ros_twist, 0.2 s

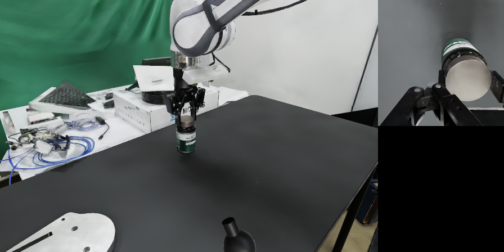R 695 128 143, -1 1 -100, 13 99 1, 54. Camera 198 621 463, 63 -64 -44, -72 -70 0

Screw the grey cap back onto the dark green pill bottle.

twist: {linear: {x: -0.040, y: 0.139, z: 0.005}, angular: {x: 0.00, y: 0.00, z: 0.00}}
gripper: {position: 0.014}
